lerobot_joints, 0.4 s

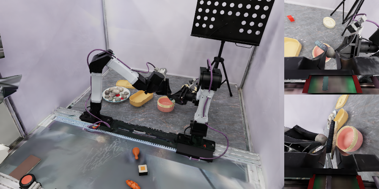R joints 4 91 20 48 -67 40, 245 -118 112, 29 95 -14, 41 -26 -88, 32. L joints -70 97 56 14 -44 -38, 247 -86 152, 87 -36 -34, -27 -92 30, 33. Camera -778 -256 817, 79 26 -56, 32 -95 0
{"right_j1.pos": 4.1, "right_j2.pos": 91.1, "right_j3.pos": 19.8, "right_j4.pos": 48.1, "right_j5.pos": -67.3, "right_j6.pos": 40.4, "right_grip.pos": 39, "left_j1.pos": -70.2, "left_j2.pos": 97.5, "left_j3.pos": 55.8, "left_j4.pos": 13.6, "left_j5.pos": -44.1, "left_j6.pos": -38.4, "left_grip.pos": 40}

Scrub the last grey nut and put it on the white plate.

{"right_j1.pos": 4.3, "right_j2.pos": 91.4, "right_j3.pos": 20.0, "right_j4.pos": 45.6, "right_j5.pos": -66.9, "right_j6.pos": 41.1, "right_grip.pos": 0, "left_j1.pos": -60.1, "left_j2.pos": 95.9, "left_j3.pos": 55.5, "left_j4.pos": 10.6, "left_j5.pos": -42.3, "left_j6.pos": -38.5, "left_grip.pos": 0}
